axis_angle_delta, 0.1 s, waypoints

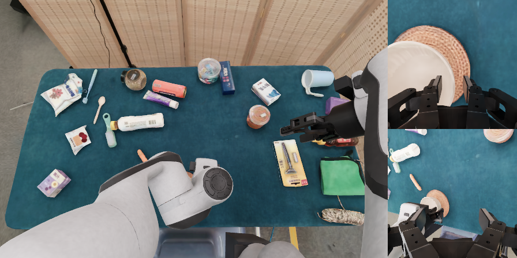R 369 -263 341, 0 52 -86, 0 -86 -52, 72. L 228 -18 69, 0 14 -99, -1 -99 -14, 30. Camera 173 -16 854, 36 3 -93, 7 -100 -1

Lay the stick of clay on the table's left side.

right position: 0.0 0.0 0.0; rotation: 0.63 0.19 -0.75 0.1; gripper: 7.2
left position: 0.1 -0.2 1.9; rotation: -0.39 -0.29 0.87 0.5; gripper: 3.0
